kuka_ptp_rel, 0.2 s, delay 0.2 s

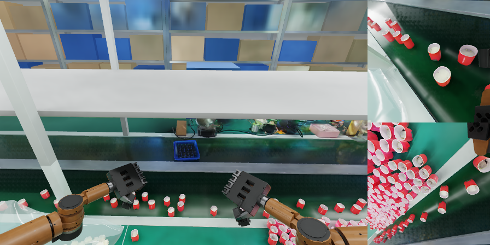R joints 124 -64 20 90 -40 -50 -120, 603 -253 81, 9 -39 -91, -100 -2 -10, 48, tips -97 -76 147, -101 -122 153, -78 -141 151, -37 -90 43, -19 -109 35. L joints -103 -64 -66 75 -122 -1 -56, 716 270 26, 15 37 -92, 98 -15 10, 10, tips -100 82 141, -98 116 144, -49 95 128, -37 91 43, -18 109 35. Torso joints 529. Base. Camera 90 3 751, 89 0 -45, 0 -100 1

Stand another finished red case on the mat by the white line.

R: GRIP(46.7)
L: PTP_REL {A1 -6.16, A2 6.54, A3 12.62, A4 4.47, A5 -5.94, A6 8.81, A7 -3.91}
L: GRIP(8.0)
